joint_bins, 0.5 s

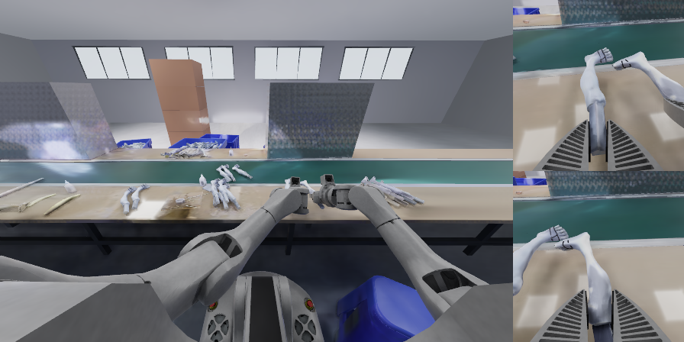R joints -69 -28 -9 -100 48 -54 -27, 463 -295 57, 80 -4 -60, -5 -100 0, 34. L joints 52 -16 40 -66 -36 39 45, 444 -160 54, 79 -14 -60, -16 -99 1, 22. Base. Camera -242 26 583, 89 0 -46, 0 -100 0

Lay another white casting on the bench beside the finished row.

124 126 125 134 124 138 135 0 126 126 133 146 128 114 124 0 128 128 128
